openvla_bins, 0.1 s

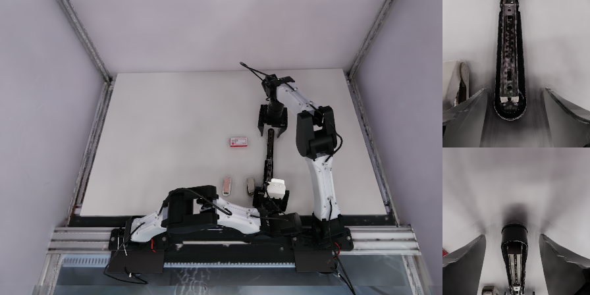R 205 -63 1099, 3 46 88, 99 10 -9, 55. L 176 159 971, 16 -67 72, 99 10 -11, 61. Camera 957, -3 -49 -87

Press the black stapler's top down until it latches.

128 128 128 128 128 128 164 128 128 128 127 128 129 186
